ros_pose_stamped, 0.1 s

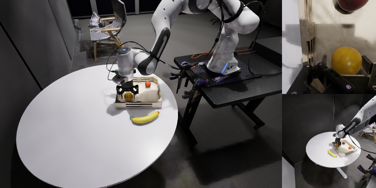R 684 36 25, 0 -1 -100, -98 22 0, 74. Camera 774 725 701, -18 -71 -68, -97 25 0
pose: {position: {x: 0.6844, y: 0.0355, z: 0.0250}, orientation: {x: 0.625, y: -0.780, z: 0.002, w: 0.002}}
gripper: {position: 0.0735}

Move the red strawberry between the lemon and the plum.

pose: {position: {x: 0.6722, y: 0.0326, z: 0.0633}, orientation: {x: 0.625, y: -0.780, z: 0.001, w: 0.000}}
gripper: {position: 0.0736}
